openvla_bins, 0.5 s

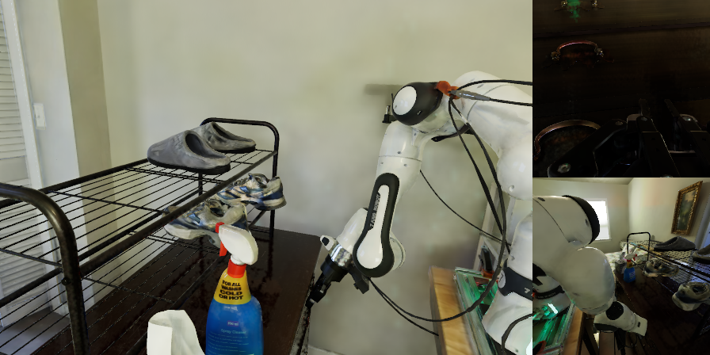R 135 384 993, -50 83 25, -29 11 -95, 18. Camera 529, 4 -96 -27

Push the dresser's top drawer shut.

163 86 105 133 129 124 176
